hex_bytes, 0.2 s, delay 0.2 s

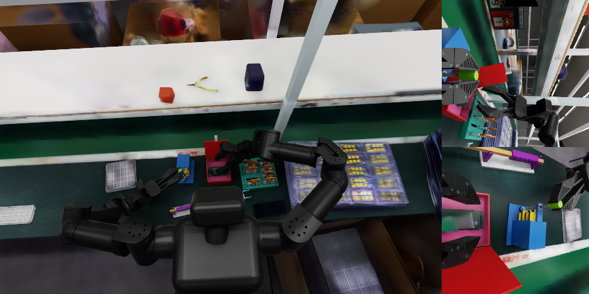R -37 1174 512, -61 79 -4, -7 -1 100, 58. L -220 1128 459, 77 2 64, 64 0 -77, 17. Camera 1274, -1 89 46, 100 2 0

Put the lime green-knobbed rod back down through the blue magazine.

8008008008008008007377C0800801800800800FFF
